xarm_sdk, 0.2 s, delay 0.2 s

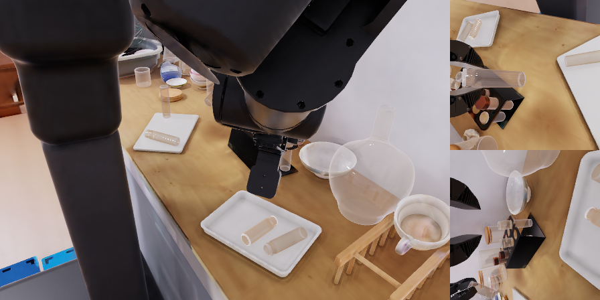R 349 -198 215, 60 57 -56, -66 75 5, 37. L 386 124 207, -8 -38 -92, 87 42 -25, 29. Camera -85 -708 580, 42 74 -53, 87 -49 0
right.set_servo_cartesian([348.7, -198.0, 214.9, 174.6, 55.7, -143.3])
right.set_gripper_position(332)
left.set_servo_cartesian([385.8, 123.6, 206.8, -164.8, 17.5, 120.3])
left.set_gripper_position(257)

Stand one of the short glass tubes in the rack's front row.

right.set_servo_cartesian([347.6, -197.9, 215.0, 174.5, 55.6, -143.3])
right.set_gripper_position(336)
left.set_servo_cartesian([425.0, 40.1, 220.9, -171.9, 45.4, 98.8])
left.set_gripper_position(136)
